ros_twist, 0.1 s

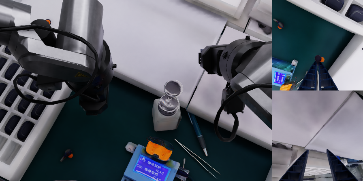R 542 -30 114, 44 29 -85, -52 86 3, 44. L 344 157 78, -1 -2 -100, 91 42 -1, 4. Camera 146 -20 861, 29 14 -95, 43 -90 0

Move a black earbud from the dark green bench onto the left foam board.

right_twist: {linear: {x: 0.000, y: 0.000, z: 0.000}, angular: {x: 0.00, y: 0.00, z: 0.00}}
right_gripper: {position: 0.045}
left_twist: {linear: {x: 0.147, y: 0.023, z: 0.035}, angular: {x: -0.03, y: -0.12, z: 1.70}}
left_gripper: {position: 0.000}
